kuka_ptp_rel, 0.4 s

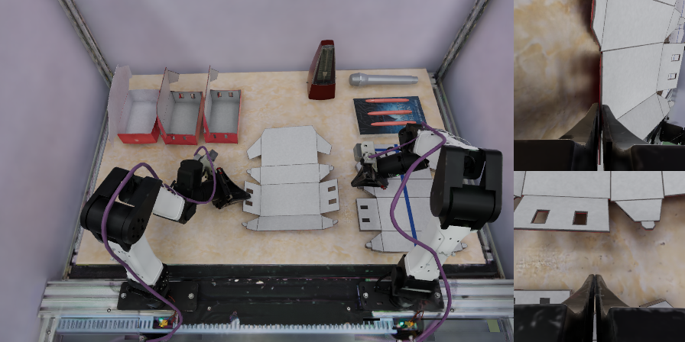R joints -8 104 62 -56 -55 -103, 300 -224 60, 1 83 -56, 100 0 2, 0. L joints -18 99 24 39 34 -50, 278 89 31, 45 -74 -50, 0 -56 83, 2. Camera -165 19 969, 49 3 -87, 0 -100 -4

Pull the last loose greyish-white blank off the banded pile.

R: PTP_REL {A1 0.13, A2 1.34, A3 -1.54, A4 3.34, A5 -0.16, A6 0.54}
L: PTP_REL {A1 -0.23, A2 0.23, A3 -0.37, A4 1.11, A5 -0.61, A6 -0.34}
L: GRIP(0.0)
